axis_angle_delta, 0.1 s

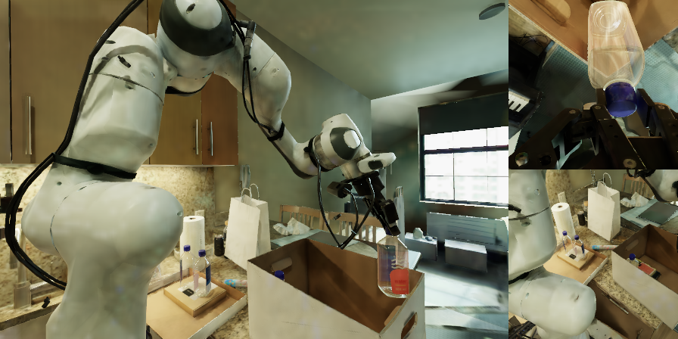R 572 -316 379, 19 -37 -91, 88 47 -1, 31. Camera -105 -348 547, 81 59 0, 59 -81 -2

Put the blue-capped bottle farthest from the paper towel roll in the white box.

position: 0.9 -0.8 -3.5; rotation: -0.21 -0.52 0.83 1.8; gripper: 0.0
